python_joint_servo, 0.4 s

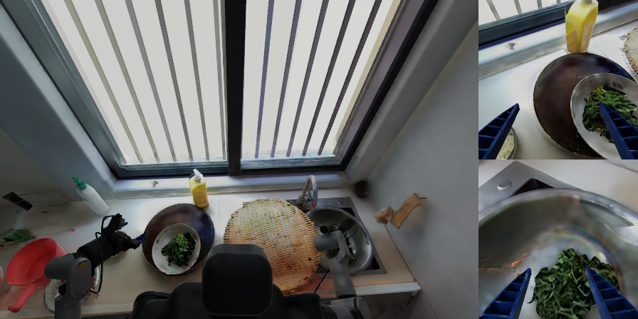R joints -12 -46 -2 -88 -9 66 -31, 438 -581 228, 46 -55 -70, -77 -63 -2, 69. L joints 19 52 57 -124 -87 -77 -66, 341 412 468, 76 -31 -58, -38 -92 0, 102. Camera -91 -27 1367, 69 -1 -73, 0 -100 1
right.servo_j([-0.212, -0.799, -0.035, -1.543, -0.159, 1.153, -0.545])
right.gripper.move(0.069)
left.servo_j([0.332, 0.899, 0.991, -2.156, -1.519, -1.340, -1.149])
left.gripper.move(0.102)

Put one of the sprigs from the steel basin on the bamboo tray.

right.servo_j([-0.240, -0.937, -0.063, -1.361, -0.654, 1.189, -0.963])
right.gripper.move(0.068)
